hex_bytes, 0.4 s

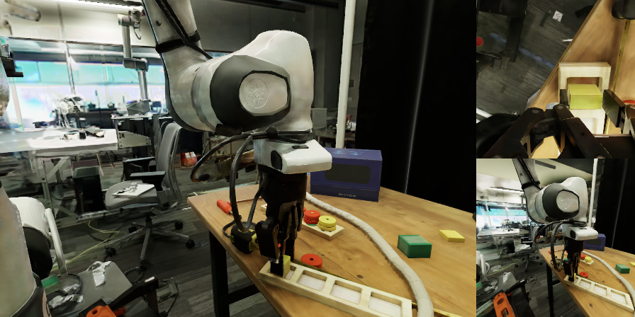R 66 259 386, 0 100 0, 53 0 85, 37. Camera 290, -1 21 98, 100 3 0

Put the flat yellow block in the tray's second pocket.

7C882E6D97FF8017E46CC
